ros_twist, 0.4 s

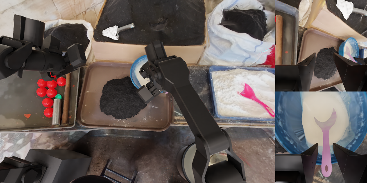R 450 -42 67, 31 1 -95, 77 -59 24, 32. L 396 261 155, 50 -29 -81, 35 -79 50, 40. Camera 176 -31 628, 36 11 -92, 29 -96 0

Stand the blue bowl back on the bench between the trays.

right_twist: {linear: {x: -0.058, y: -0.047, z: 0.147}, angular: {x: 0.09, y: -0.07, z: -0.11}}
right_gripper: {position: 0.043}
left_twist: {linear: {x: 0.000, y: 0.000, z: 0.000}, angular: {x: 0.00, y: 0.00, z: 0.00}}
left_gripper: {position: 0.041}
